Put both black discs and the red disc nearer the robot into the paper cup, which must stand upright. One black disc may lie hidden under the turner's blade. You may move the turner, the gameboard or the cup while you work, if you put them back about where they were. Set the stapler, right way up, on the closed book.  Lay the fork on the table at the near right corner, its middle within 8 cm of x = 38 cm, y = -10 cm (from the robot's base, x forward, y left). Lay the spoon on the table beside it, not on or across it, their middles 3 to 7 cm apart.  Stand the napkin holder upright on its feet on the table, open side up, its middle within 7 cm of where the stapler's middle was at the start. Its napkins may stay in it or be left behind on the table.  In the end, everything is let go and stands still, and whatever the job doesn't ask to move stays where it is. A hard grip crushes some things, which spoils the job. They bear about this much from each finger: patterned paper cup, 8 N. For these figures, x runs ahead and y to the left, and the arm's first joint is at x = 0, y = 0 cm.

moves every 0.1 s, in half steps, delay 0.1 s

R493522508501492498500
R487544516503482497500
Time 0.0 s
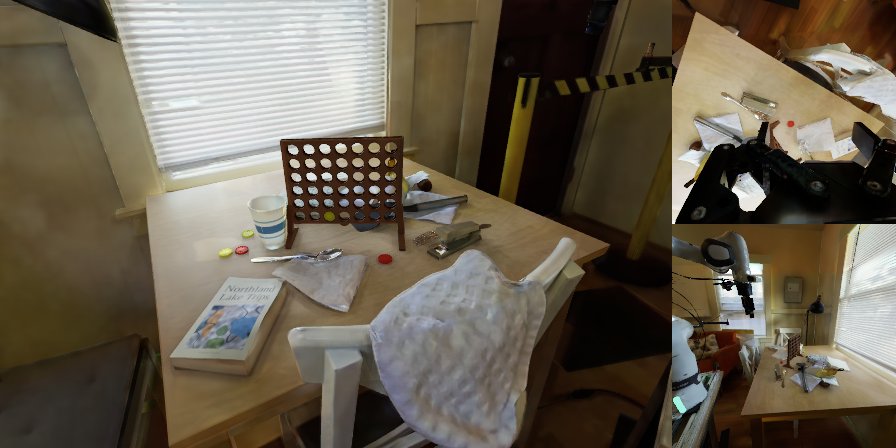C528 R588507391478597494447483417088e697454321

R479570526506472496494
R473586534506466496494
R472592538506464496492
R473594539504462495500
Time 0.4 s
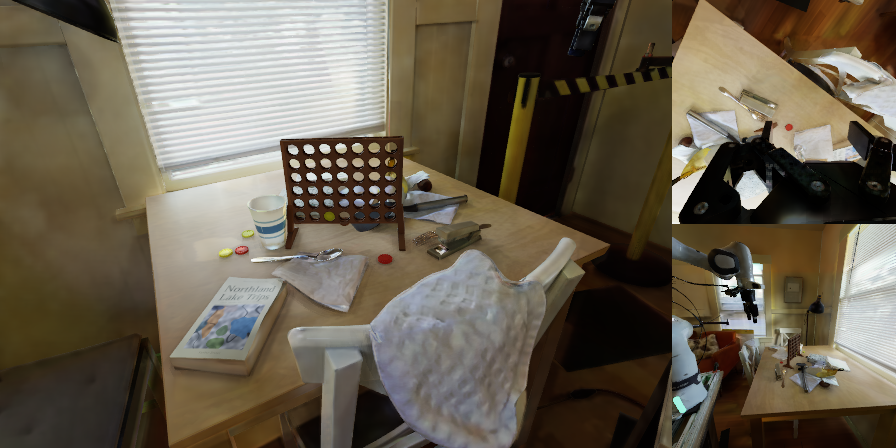C528 R586516394480598494457485411081e694451324

R473592539505462493494
R473590539507462494500
R471590540507462494494
R471590540507462494500
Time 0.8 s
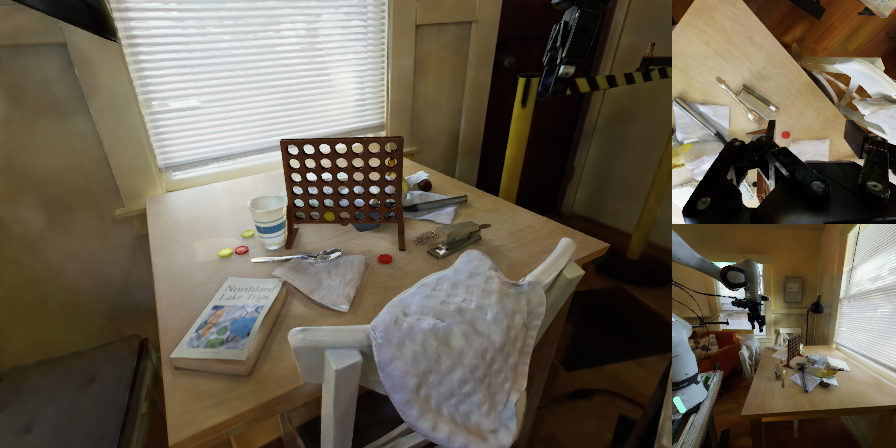C528 R582529398484598493473489404075e687445332

R471590540506462496494
R471590540506460496500
R471590540506460496495
R473590541507460494500
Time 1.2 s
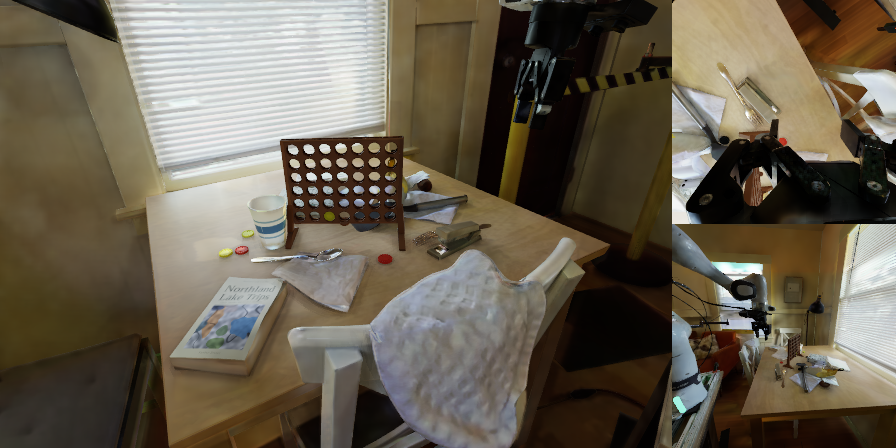C528 R578543403488599493491492401069e678441341

R471590540507462494494
R470590542507462494500
R467590543507462494493
R467588545507462494500
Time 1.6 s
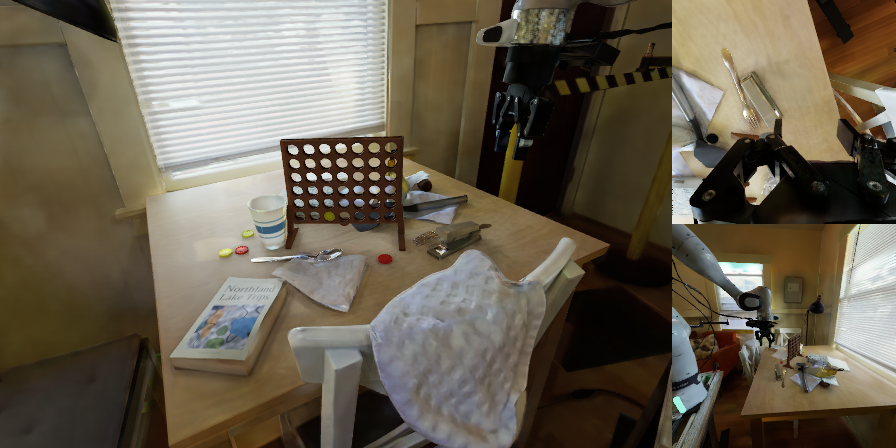C528 R574556407491599494509495401062e667438349

R465586548507462494494
R464586550507460494500
R463588550507460494495
R463586550507462494500
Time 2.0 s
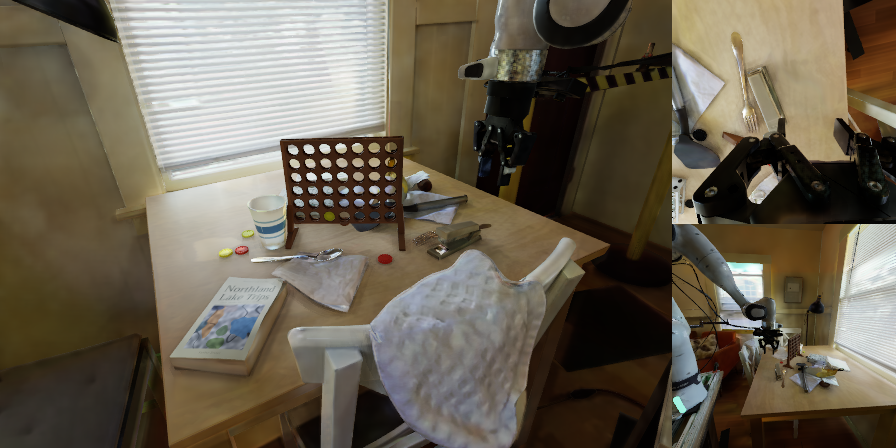C528 R571569412495600496527497404056e654438357

R471564540507472494500
R472556538506476496500
R475546535506476496500
R478542534505478498500
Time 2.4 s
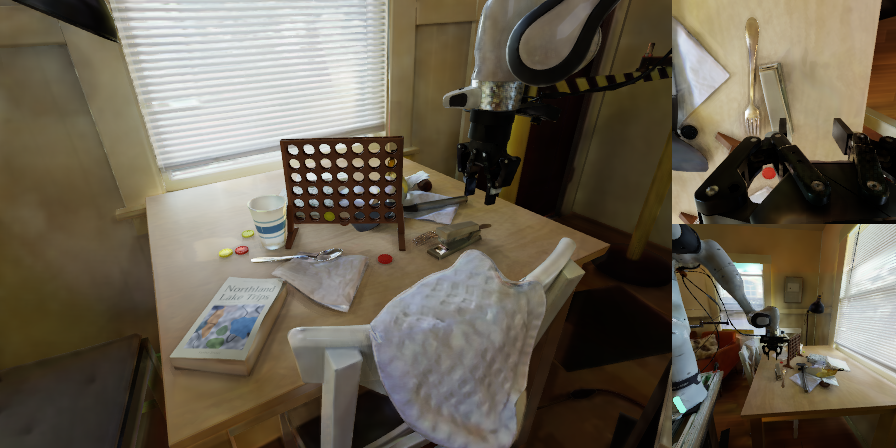C528 R567580416498600497540498408053e642440363

R479536530503480497500
R482532527503482497494
R483526526503486499494
R484522524504488500500
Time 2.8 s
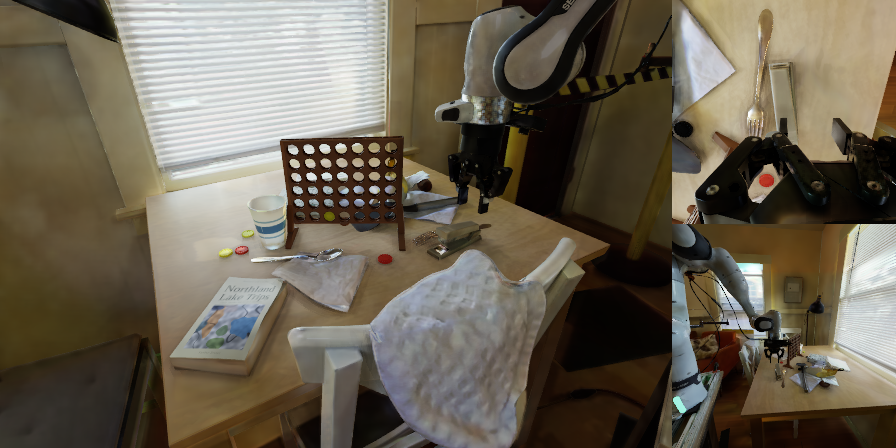C528 R565586418499600498547499412049e635442366

R485518520504488500500
R486516518503488499500
R486516518503488499500
R486514518503490499500
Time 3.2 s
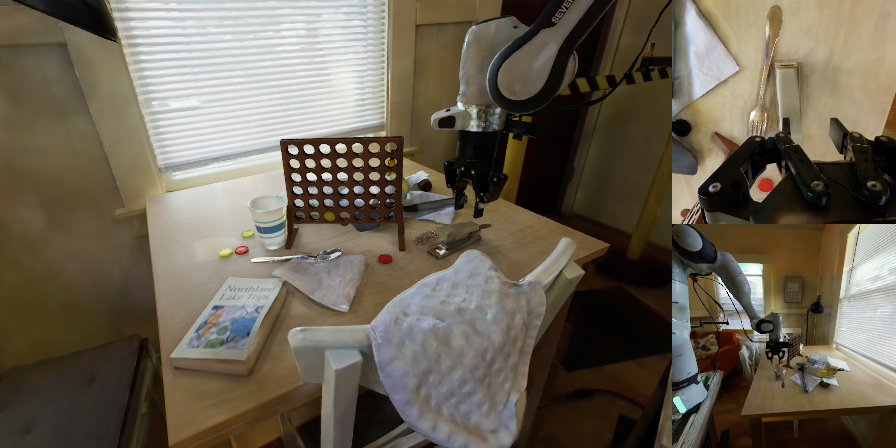C528 R565589420500600499551499414047e632444368

R487510516502492501500
R490506513502494501500
R491500511
R492498510
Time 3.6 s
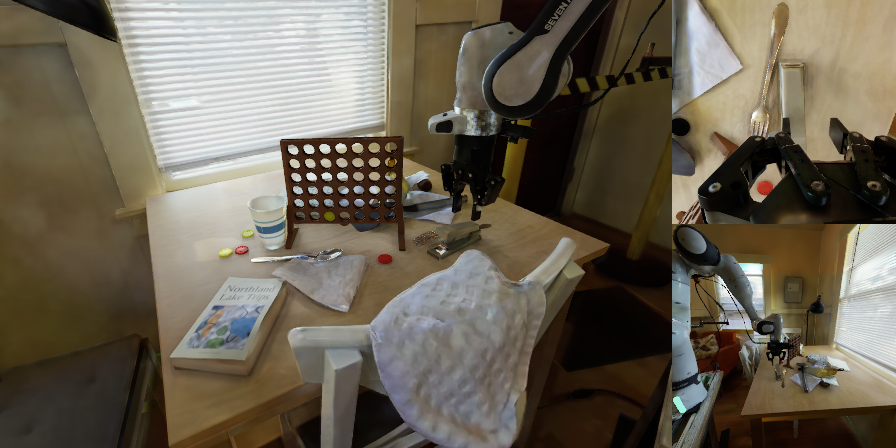C528 R564591421501600499553499415047e630445369

R492498510
R494498510
R494498509
R498500506
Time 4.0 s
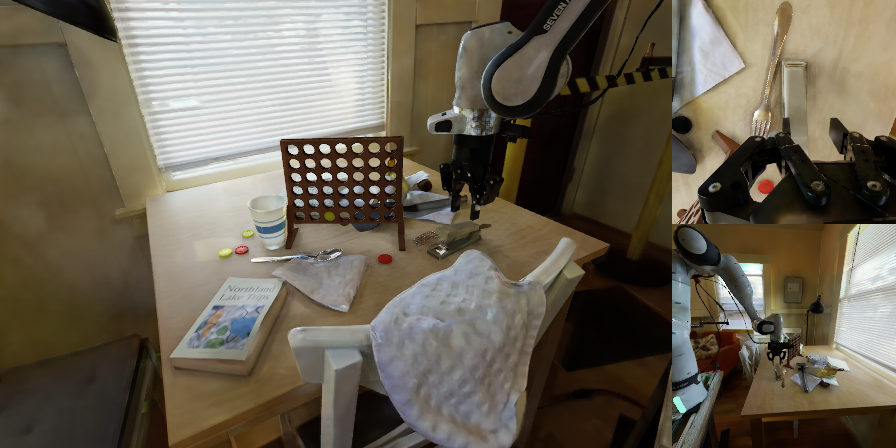C528 R563590421500600500554500416047e630445369

R500500504
hold
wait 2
R504518510
R508538518
